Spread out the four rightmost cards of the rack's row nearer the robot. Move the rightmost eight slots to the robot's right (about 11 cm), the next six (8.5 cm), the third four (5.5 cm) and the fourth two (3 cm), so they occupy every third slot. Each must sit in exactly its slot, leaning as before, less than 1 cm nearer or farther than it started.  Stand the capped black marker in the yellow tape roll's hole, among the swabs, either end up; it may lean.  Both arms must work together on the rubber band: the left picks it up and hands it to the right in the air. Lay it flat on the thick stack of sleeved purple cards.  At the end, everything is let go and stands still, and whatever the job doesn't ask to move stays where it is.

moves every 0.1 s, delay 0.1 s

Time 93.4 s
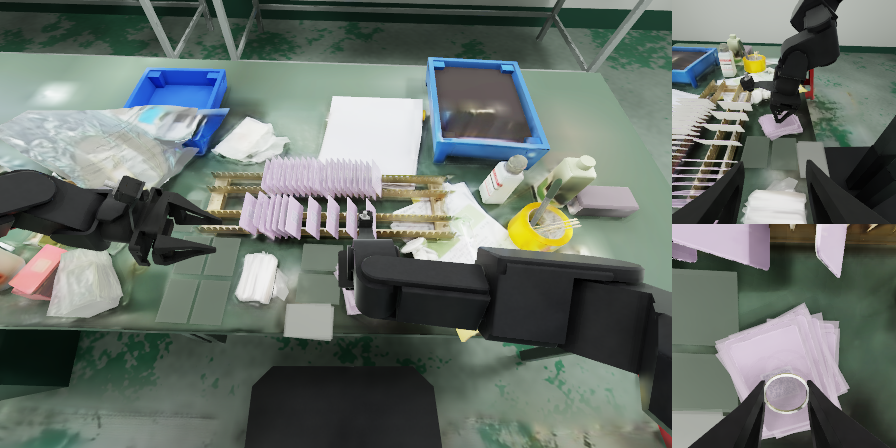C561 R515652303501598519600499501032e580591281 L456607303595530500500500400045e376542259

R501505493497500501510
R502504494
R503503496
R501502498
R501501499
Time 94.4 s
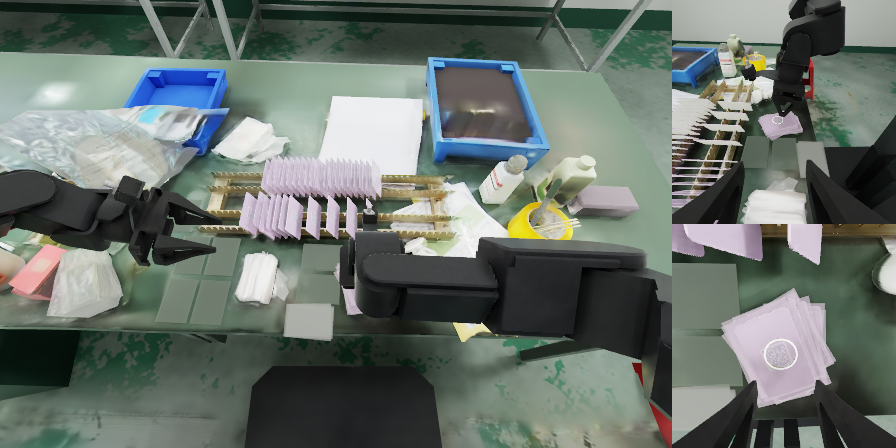C561 R515639302501598518600499498044e580588285 L456607303595530500500500400045e376542259

R498493496
R500497500
R500497500
R500497500
R501497500
R500497500
R500498500
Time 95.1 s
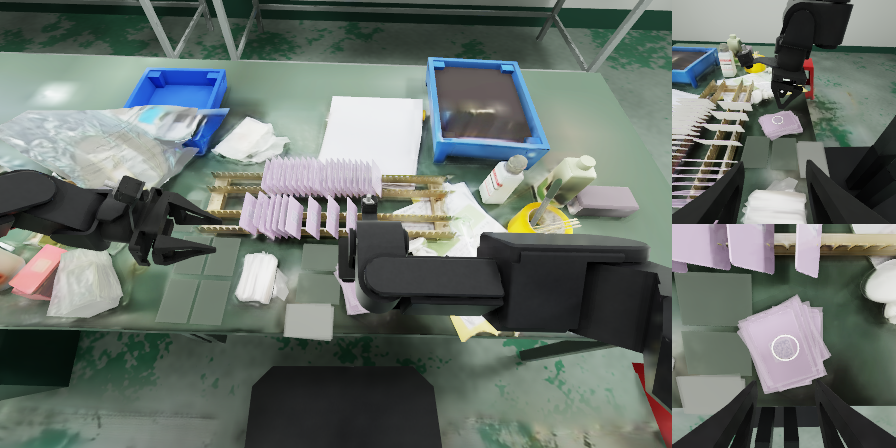C561 R515638300501599517600500500044e580586286 L456607303595530500500500400045e376542259

hold
hold
hold
hold
hold
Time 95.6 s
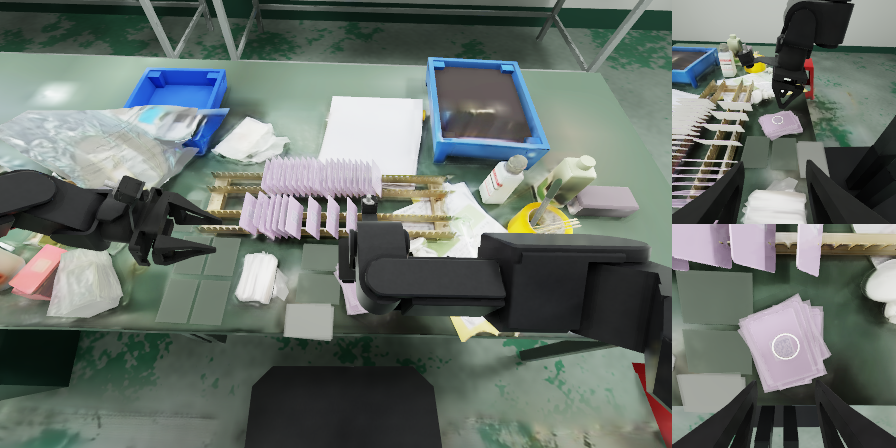C561 R515637300500599517600500500044e580586286 L456607303595530500500500400045e376542259

hold
hold
hold
hold
hold
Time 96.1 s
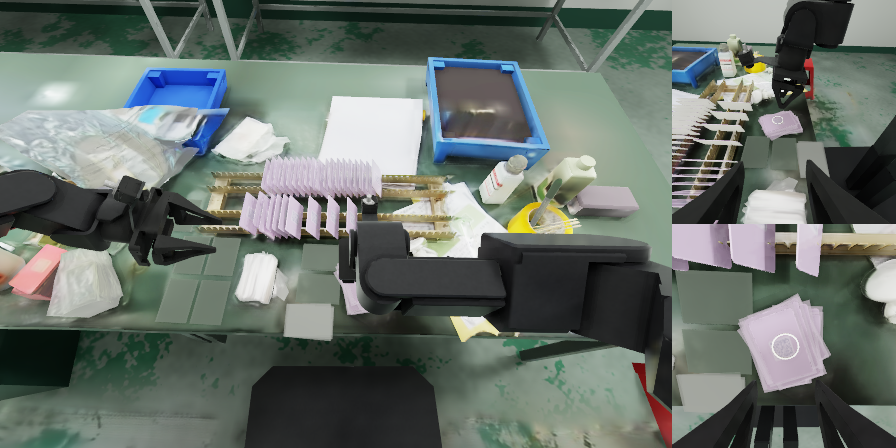C561 R515637300500599517600500500044e580586286 L456607303595530500500500400045e376542259

hold
hold
hold
hold
hold
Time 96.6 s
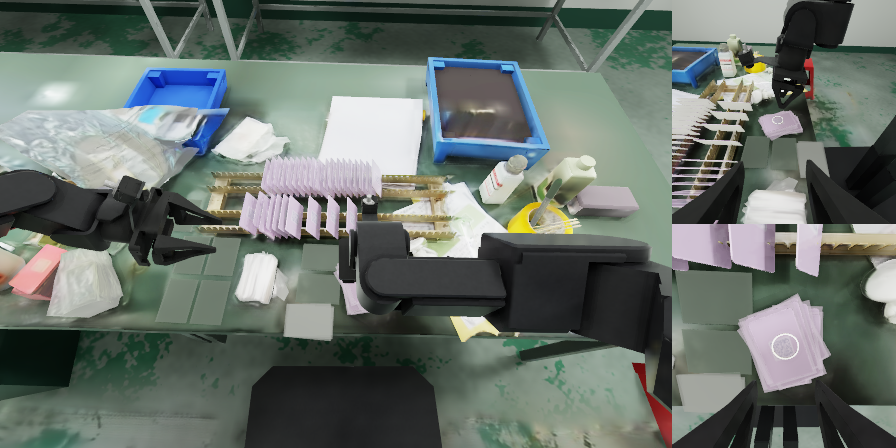C561 R515637300500599517600500500044e580586286 L456607303595530500500500400045e376542259

done
